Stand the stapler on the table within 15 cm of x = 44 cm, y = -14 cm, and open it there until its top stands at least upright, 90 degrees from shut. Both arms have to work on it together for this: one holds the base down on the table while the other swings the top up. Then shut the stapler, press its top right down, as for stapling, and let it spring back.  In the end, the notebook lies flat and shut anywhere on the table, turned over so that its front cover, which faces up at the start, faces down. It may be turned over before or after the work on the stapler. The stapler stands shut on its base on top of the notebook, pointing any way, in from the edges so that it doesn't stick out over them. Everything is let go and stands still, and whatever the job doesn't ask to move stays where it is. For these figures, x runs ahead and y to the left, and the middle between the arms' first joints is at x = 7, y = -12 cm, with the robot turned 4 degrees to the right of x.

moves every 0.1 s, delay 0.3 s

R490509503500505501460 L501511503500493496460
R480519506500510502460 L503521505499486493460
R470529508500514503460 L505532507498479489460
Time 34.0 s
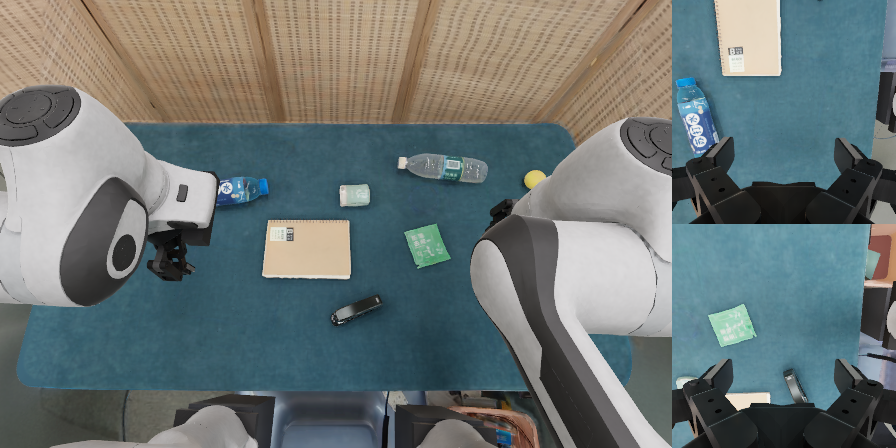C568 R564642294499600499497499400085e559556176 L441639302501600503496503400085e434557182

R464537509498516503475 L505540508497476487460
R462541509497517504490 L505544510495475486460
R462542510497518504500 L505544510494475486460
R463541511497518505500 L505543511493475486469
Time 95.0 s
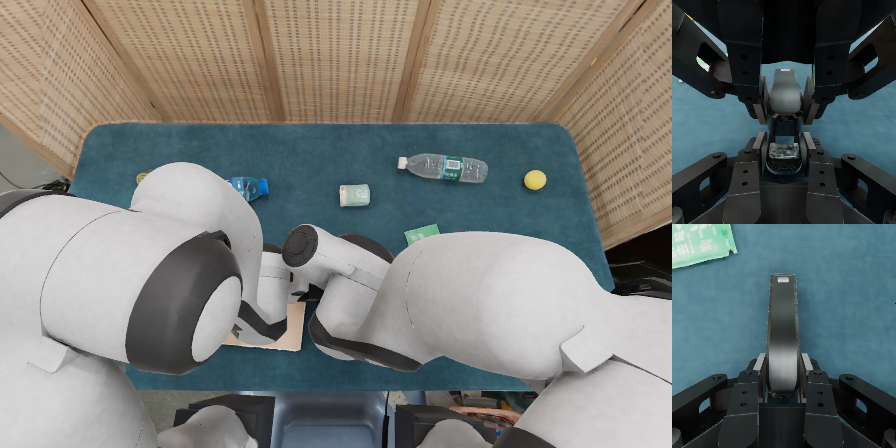C568 R518707298537593499500499400027e546556244 L515714298589545500501500400029e453570272

R507479498502500520490 L500510498500501503490
R509477498503500519490 L499510498500501503490
R511476498503500518490 L499510498500501503490
R512476498504500518490 L499510498500501503490
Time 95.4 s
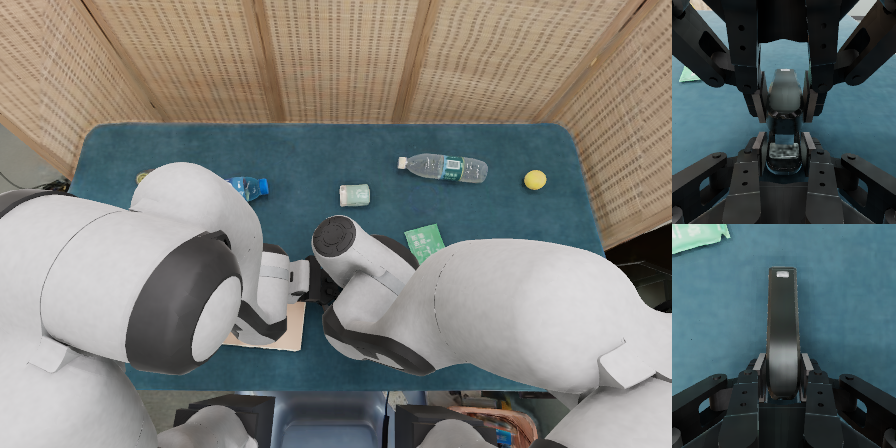C568 R519706298519598497500497400027e549554241 L515714298589545500501500400029e453570272

R514476498504500517490 L499510498500501503490
R515477498504500517490 L499510498500501503490
R516477499504500516490 L498510499500501503490
R517477499503500516490 L497510499499500503490
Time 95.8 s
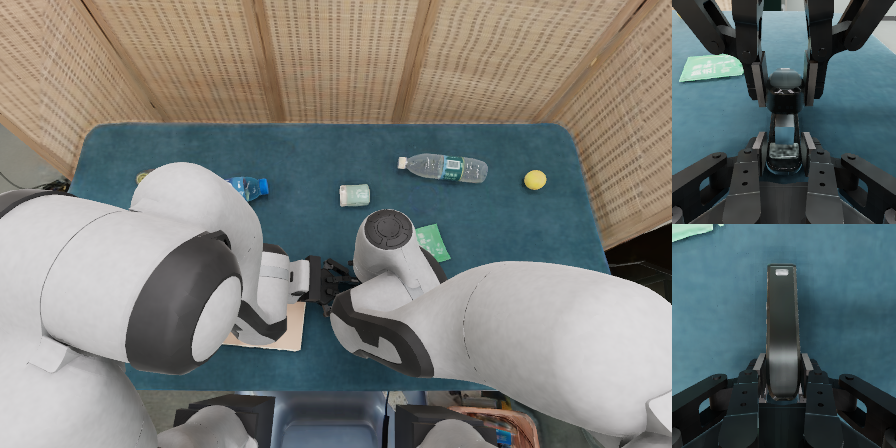C568 R520703298498600496500496400027e552552235 L515714298589545500500500400029e453570272

R518478499503500517490 L497510499499500503490
R519478500503500518490 L497510499499500503490
R521479500503500518490 L497510499499500503490
R522480500503500519490 L496510499499500503490
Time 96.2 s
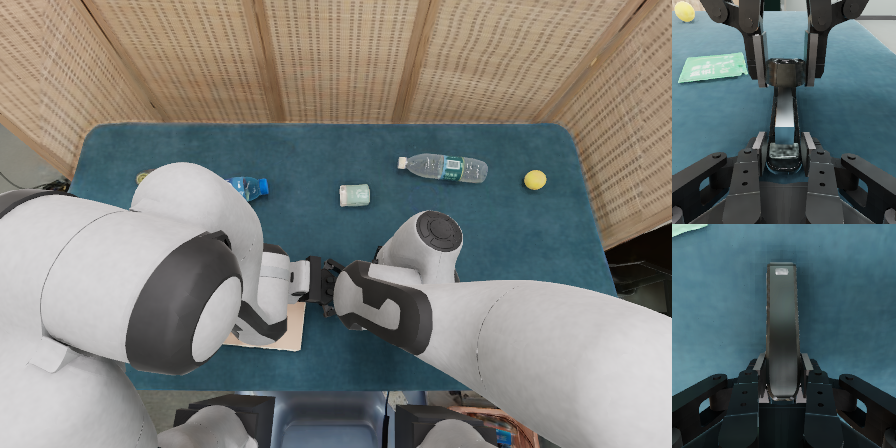C568 R522700297480598497500497400027e553550230 L515714298589545500500500400029e453570272

R522481501503500519490 L495510500499500503490
R522483501503500519490 L495510500499500503490
R523484501503500519490 L494510500499500503490
R523485501503501519490 L494510501499500503490
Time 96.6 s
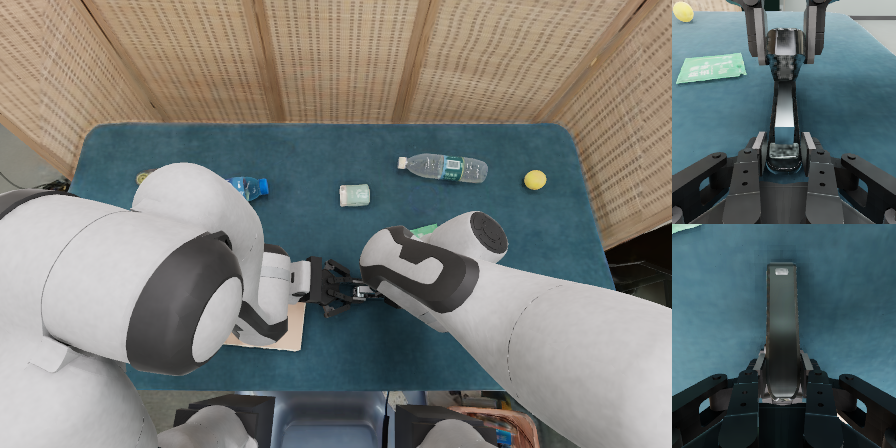C568 R526697297462593497500497400027e555550227 L515714297589545500500500400030e453570272

R524487502503501519490 L494510501499500503490
R523488503503501520490 L492510502499500503490
R522490505503501520490 L491510503499499503490
R521491507503501520490 L490510504499499504490
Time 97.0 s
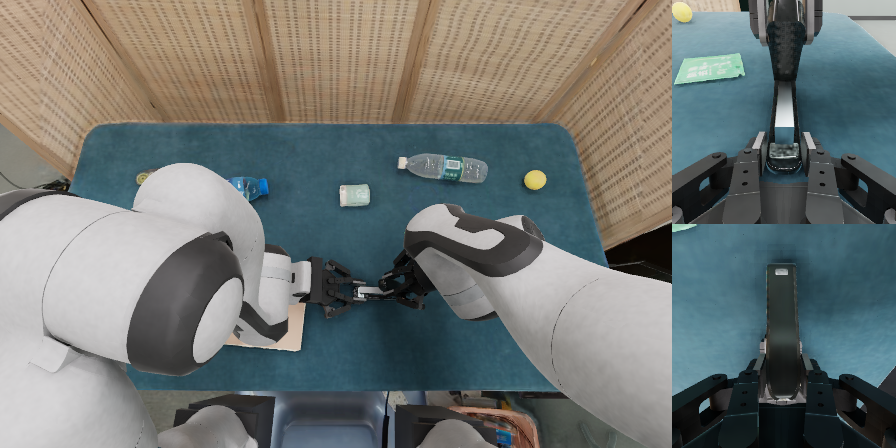C568 R530695296445583497501496400027e559550228 L516714297589545499499500400030e453570271

R520493507503501520490 L489510505499498504490
R520494508503501520490 L489510505499498504490
R520495508503501520490 L489510505499498504490
R520496508503501520490 L489510505499498504490
